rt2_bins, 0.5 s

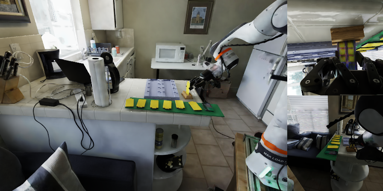R 471 -228 68, 59 58 -57, -63 77 14, 48. Camera 225 698 460, 50 -74 -45, -83 -56 1

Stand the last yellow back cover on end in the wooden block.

0 124 133 126 108 111 129 233
